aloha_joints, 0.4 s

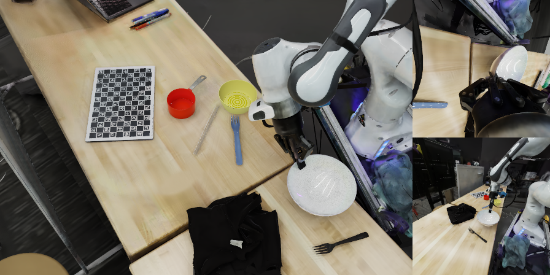R joints 23 -17 -27 -166 27 133 -45, 279 83 70, -21 47 -86, -31 80 51, 8. Camera 681 569 1030, -16 -55 -82, -96 28 0
[0.398, -0.302, -0.463, -2.892, 0.479, 2.324, -0.791, 0.09]

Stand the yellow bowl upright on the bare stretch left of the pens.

[0.410, -0.302, -0.479, -2.898, 0.514, 2.321, -0.816, 0.46]
